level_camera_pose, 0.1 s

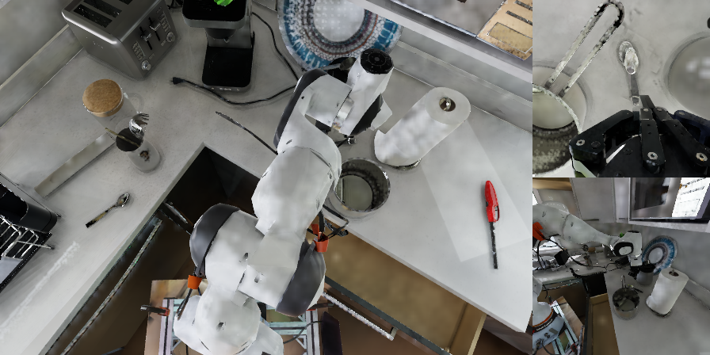R 238 883 480, 4 99 9, 8 -10 99, 0. Camera 1015, 0 94 34, 100 0 0
R559721370504599509508490599000

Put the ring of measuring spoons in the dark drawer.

R560723371503600507506493600036
